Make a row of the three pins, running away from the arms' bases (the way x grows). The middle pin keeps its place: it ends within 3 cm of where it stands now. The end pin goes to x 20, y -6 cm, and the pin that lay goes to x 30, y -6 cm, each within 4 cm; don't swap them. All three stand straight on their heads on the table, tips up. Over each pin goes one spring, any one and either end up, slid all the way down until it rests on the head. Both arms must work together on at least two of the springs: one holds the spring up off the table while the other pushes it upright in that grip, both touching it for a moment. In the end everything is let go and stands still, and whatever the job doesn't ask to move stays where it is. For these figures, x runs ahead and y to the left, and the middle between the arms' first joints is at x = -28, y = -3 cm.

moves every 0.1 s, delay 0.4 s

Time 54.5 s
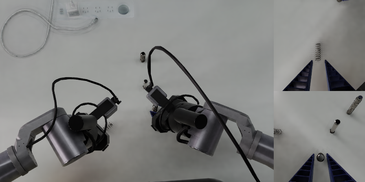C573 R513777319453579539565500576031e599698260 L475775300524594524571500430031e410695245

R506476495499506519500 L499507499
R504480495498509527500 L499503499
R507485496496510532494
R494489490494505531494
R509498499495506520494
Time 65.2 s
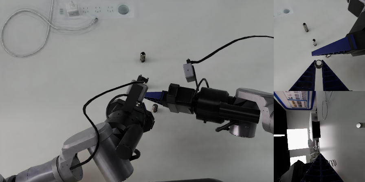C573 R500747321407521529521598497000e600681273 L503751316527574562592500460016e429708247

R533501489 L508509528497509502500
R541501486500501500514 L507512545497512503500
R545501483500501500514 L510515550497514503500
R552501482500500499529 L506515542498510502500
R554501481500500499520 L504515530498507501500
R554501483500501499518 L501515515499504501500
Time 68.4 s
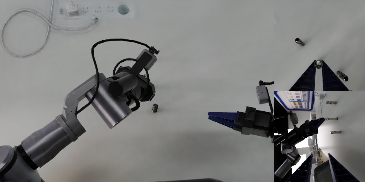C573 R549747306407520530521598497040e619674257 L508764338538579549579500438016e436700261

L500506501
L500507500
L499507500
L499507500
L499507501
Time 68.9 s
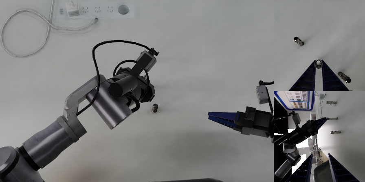C573 R549746306407520530520598497040e619674257 L508767338538579549579500438016e437700260

L500508500
L500508500
L499507500
L499507501
L499508501
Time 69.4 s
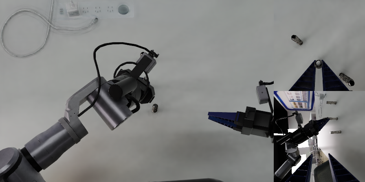C573 R549746306407520530520598497040e619674257 L508770339538579549579500438016e438701259

L499508500
L499508500
L500505500
L500504500
L499504501
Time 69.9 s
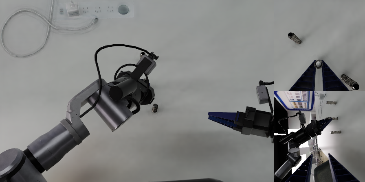C573 R549746306407520530520598497040e619674257 L508774339538579549579500438016e439702259

L499503500
hold
hold
hold
hold
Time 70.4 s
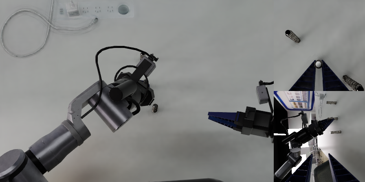C573 R549746306407520530520598497040e619674257 L508777339538579549579500438016e440703259

L500499501500500500517
L500500500500500500517
L500500500500500500511
hold
hold
hold
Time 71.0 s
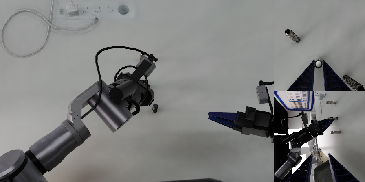C573 R549746306407520530520598497040e619674257 L508777338538579549579500438026e440703259

hold
L499493498
L497486496
L492477494
L488472492
L482466489500500500514
L477463486500500500514
L473462485501500499520
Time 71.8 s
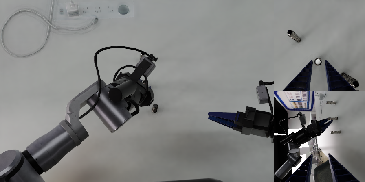C573 R549746306407520530520598497040e619674257 L507773337538579548579500438032e437702258

L470463484501500499513
L473469487500500500509
L479474490
L489486495e490498493
L496496498e498503495
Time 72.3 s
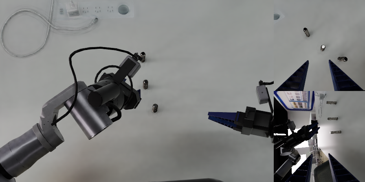C573 R549746306407520530520598497040e619674257 L496756330538579549579500439054e423698255

hold
hold
hold
hold
hold
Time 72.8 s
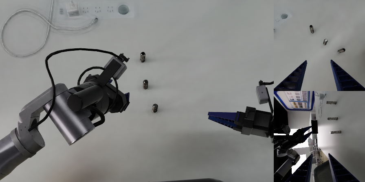C573 R549746306407520530520598497040e619674257 L489747326538579548579500438060e415694251

hold
hold
hold
hold
hold
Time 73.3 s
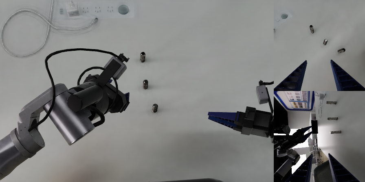C573 R549746306407520530520598497040e619674257 L489747326538579548579500439060e415695251

hold
hold
hold
hold
hold
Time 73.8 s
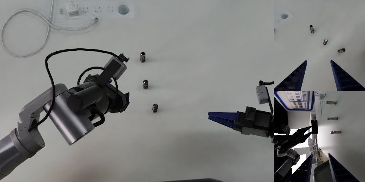C573 R549746306407520530520598497040e619674257 L489747326538579548579500439060e415695251

done
